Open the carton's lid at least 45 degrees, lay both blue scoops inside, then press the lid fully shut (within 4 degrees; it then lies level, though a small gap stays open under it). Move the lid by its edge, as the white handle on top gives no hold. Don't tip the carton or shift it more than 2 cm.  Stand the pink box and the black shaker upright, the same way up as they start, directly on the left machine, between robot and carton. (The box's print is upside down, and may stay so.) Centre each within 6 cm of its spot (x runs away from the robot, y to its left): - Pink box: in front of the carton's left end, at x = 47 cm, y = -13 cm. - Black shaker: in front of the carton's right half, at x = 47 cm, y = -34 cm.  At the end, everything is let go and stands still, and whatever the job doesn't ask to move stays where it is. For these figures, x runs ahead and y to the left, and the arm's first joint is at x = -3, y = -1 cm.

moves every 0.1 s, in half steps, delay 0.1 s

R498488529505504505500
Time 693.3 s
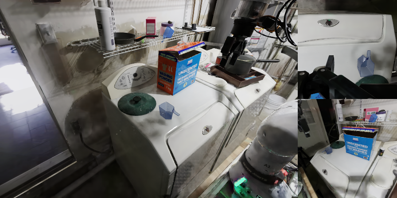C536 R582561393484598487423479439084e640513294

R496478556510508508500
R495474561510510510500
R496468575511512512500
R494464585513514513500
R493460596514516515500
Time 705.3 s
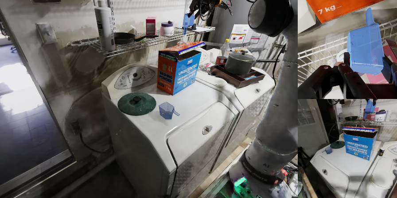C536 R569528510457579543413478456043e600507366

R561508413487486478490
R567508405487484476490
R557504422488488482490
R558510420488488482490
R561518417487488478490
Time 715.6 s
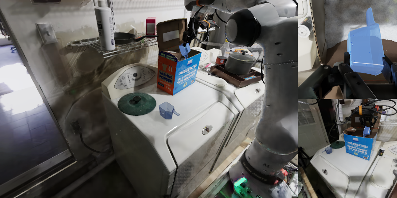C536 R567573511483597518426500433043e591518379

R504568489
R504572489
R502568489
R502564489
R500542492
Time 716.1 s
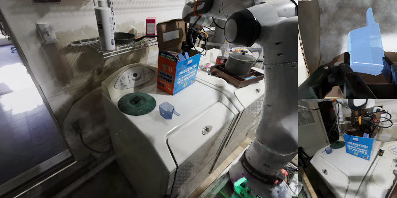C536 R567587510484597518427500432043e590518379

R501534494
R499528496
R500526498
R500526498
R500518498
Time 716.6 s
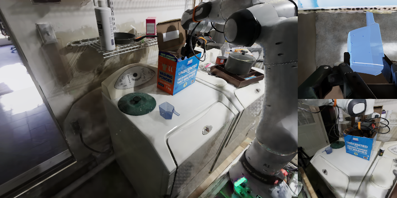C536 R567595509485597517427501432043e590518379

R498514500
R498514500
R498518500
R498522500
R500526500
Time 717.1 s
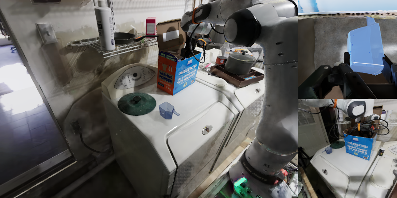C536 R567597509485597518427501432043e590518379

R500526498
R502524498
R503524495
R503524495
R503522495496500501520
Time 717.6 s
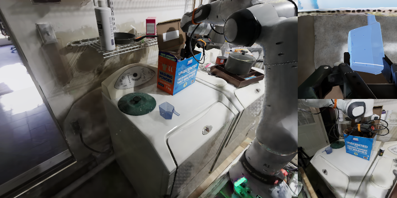C536 R567597510484597519427502432043e590518379

R503522495496500501520
R503522495496500501520
R502516498497502503513
R499502506500502502505
R498492511
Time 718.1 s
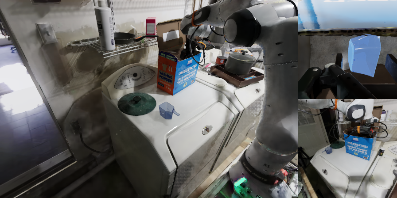C536 R567601508484597516427500432063e590518379

R498488511
R500490508
R500492508
R501494506
R501496504
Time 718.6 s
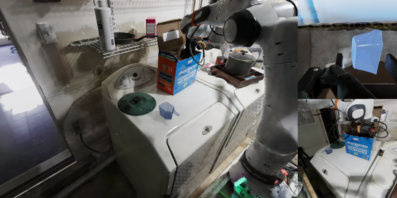C536 R567600509484597518426500432062e590518379

hold
hold
hold
R500504498
hold
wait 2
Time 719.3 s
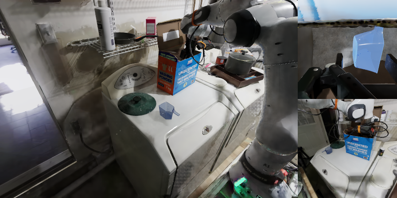C536 R567600509484597518426500432062e590518379

hold
hold
R502470498
R503442497
R505408495
R508386492
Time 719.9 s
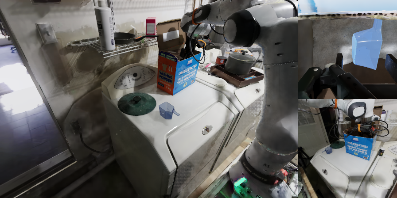C536 R567597509483597517427500432062e590518379

R516364480
R521352473
R525382445
R526418425
R526452404502504498500
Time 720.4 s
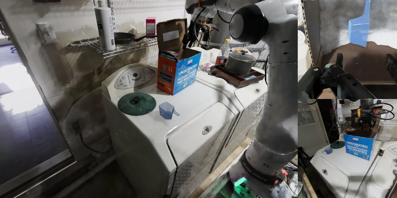C536 R568573507482597518427499432062e593514375

R519482418
R516498406
R517508400504502499500
R518514387506502499500
R515512400
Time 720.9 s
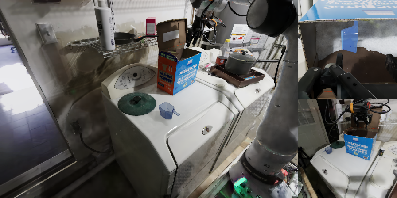C536 R570568495484597518426500432062e598507364

R511512393
R510512389506502501500
R509516381506502501500
R504514399507502503500
R494518397507500503500
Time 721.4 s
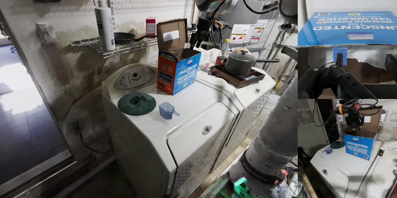C536 R572569480485597519425501433062e606501349

R485522397509500502500
R478528390509500502500
R480524408509500502500
R474528410509500502495
R468530411509502502495
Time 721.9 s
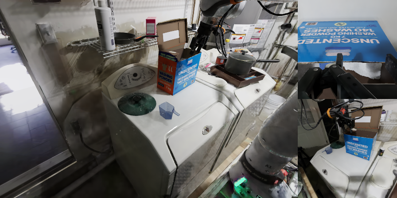C536 R569571465484597520425502434062e614499337

R459536407509502502495
R466530421509502502500
R464532422509500502500
R464532420509500502500
R456536413509500502500
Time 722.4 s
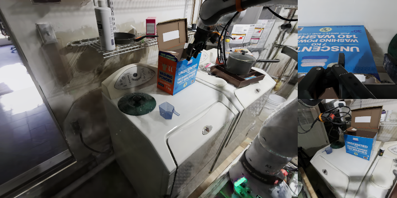C536 R562575452484596522425503434057e619499328

R466530428509500502500
R465530424509502502493
R464532422509502502493
R457534415509502502494
R466530430509500502500
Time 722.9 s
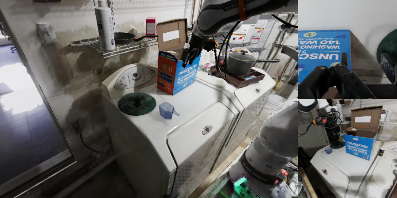C536 R553580440484596524424504435050e621499321

R466530428509500502500
R465530426509500502500
R460534419509500502500
R468528431509500502500
R468530429509500502493
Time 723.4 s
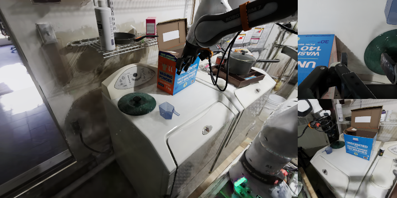C536 R545585428484595525424505435050e623500316

R466530428509502502493
R460534419511502502495
R469528433509500502500
R469532433509500502500
R469536433509500504500
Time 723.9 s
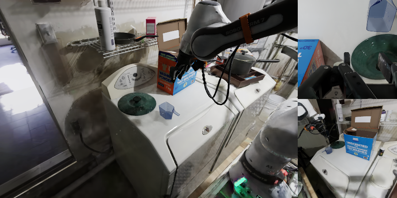C536 R536590416485595527423506436043e624501312

R464542428511500504500
R472536439509500504500
R477548444509500502495
R481556453509502504495
R480562457509502504500
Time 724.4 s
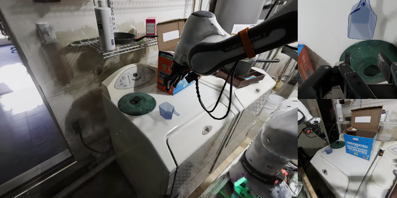C536 R529597406485594529423507437040e623502310

R481564461509500502500
R486560472507500503500
R492554481507500503500
R496546491507500503500
R499538494
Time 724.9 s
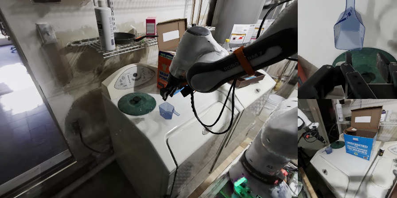C536 R525606400484593532422508438038e621501311

R501532496
R502528498
R502528498
R502528498
R503526495
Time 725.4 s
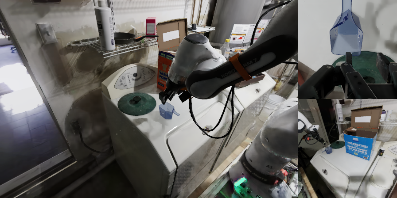C536 R524611399484593533422509438038e618500313

R503520497
R503514497
R506510499
R506508499
R506506499
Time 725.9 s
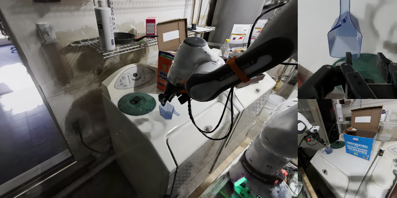C536 R524613399485593532422509438038e616500314

R506506499
R505506497
R505504497
R504500499
R504496499
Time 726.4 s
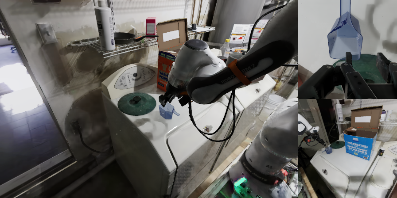C536 R524614399484593534422509438038e616500314

R502494502
R502494500
R502496500
hold
hold
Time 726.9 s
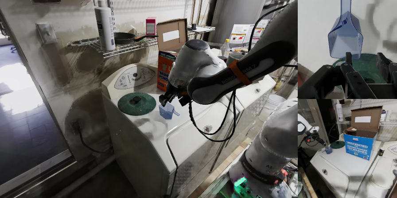C536 R524614399483592534422509438038e617500313

hold
hold
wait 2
R495524505
R488548513
R483568518
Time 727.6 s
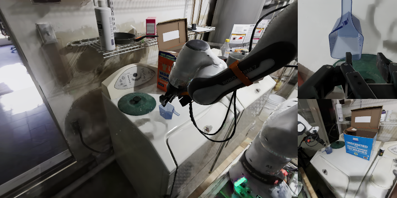C536 R525614399484592535422510438038e616500313

R480578521498502500500
R478570519
R477562517
R475548518
R473538518
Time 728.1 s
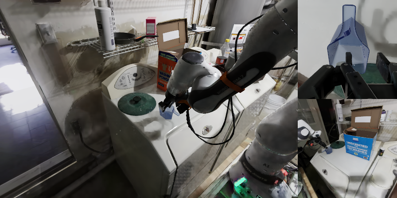C536 R525625402485592536422512439038e607499320

R473530516
R475528516
R476526513
R476524513
R476524513
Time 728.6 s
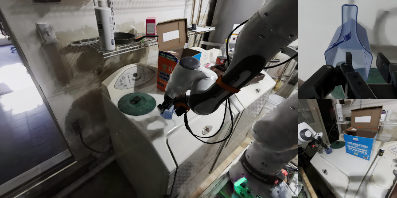C536 R524630403485592536422512439038e602499325

R476520511
R477516509
R479512507
R479508507
R481504506
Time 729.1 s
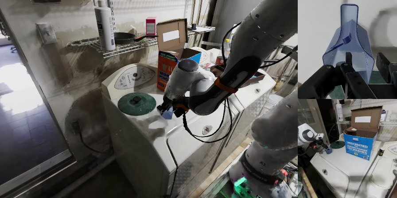C536 R523632404485592536422512439038e600499328

R481504506497500503462
R481504506497498503462
R484504503497500503465
R488504503498500500474
R494504501498500500482
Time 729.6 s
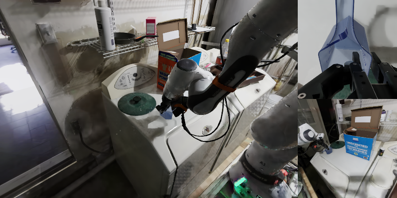C536 R521632405484592535422510439013e599499330

R498502502500500500491
hold
R504500499
R503500497
R503500497
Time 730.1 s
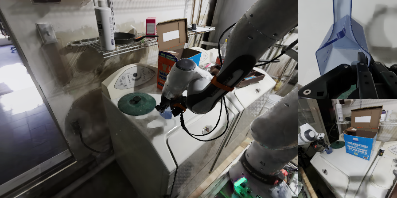C536 R520633405484592535422510438002e598499331

R503500497
R503500497
R503500497
R503500497
R503500497
R503500497
R503500497
R503500497
R503500497
R503500497
R504500499
R504500499
R504500499
R504500499
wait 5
R500472502
R500442502
R498398502500498498499
R497360503
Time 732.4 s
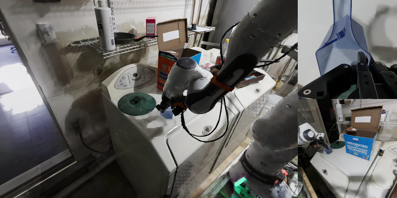C536 R521631405485593534421509439002e601499328

R509336512500494498499
R522328524498494498499
R547346547496492499499
R568368565496492499499
R581392578494492499499
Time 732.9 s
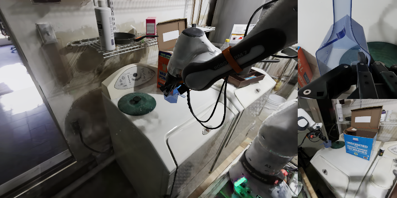C536 R527605410487593534421511439002e615500315

R586404583491492498499
R585410588491492498499
R584408592491492498499
R584408594491492498499
R587408596492492500499
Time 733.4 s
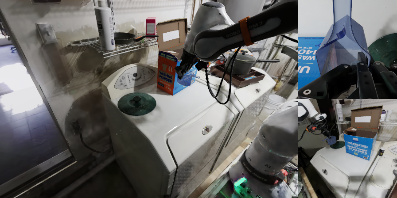C536 R545588426488594532423511438002e623501311

R587408598492492500499
R588408599491492498499
R574420594491494498499
R559432589491494498499
R548444586493494497499
